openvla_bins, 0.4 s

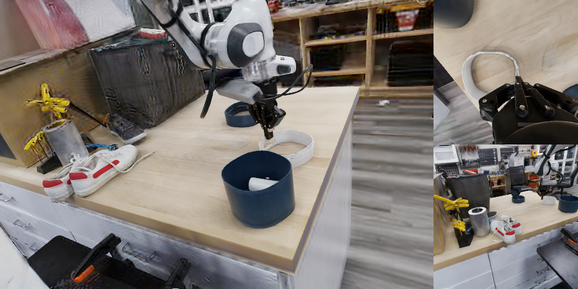R 143 -29 813, 21 85 48, -56 -30 77, 2. Camera 431, -21 -86 -47

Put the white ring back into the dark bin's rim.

127 125 126 128 128 128 0
